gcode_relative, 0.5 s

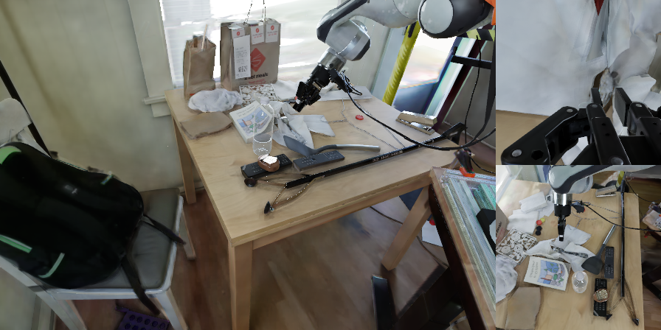R 523 527 65, -40 47 -79, -60 52 61, 20. Camera -466 484 571, 75 18 -63, 25 -97 2

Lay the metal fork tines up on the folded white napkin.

G91 G1 X-0.3 Y0.4 Z0.3 A-0.1 B0.2 C0.0 S21.1
